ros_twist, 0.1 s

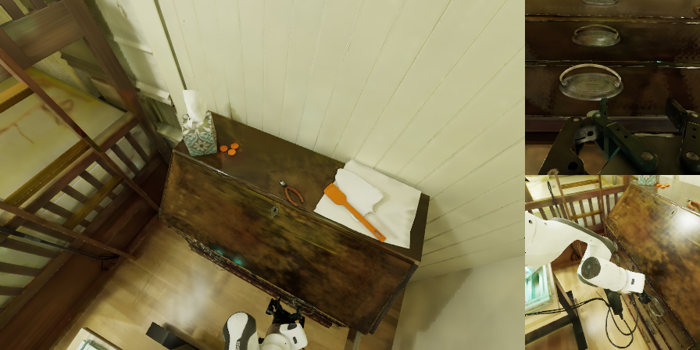R 478 -399 -20, 62 -5 -79, 7 100 -1, 76. Camera 425 -304 1021, 47 20 -86, 39 -92 0

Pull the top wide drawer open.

twist: {linear: {x: 0.044, y: -0.043, z: -0.068}, angular: {x: 0.00, y: 0.00, z: 0.00}}
gripper: {position: 0.075}
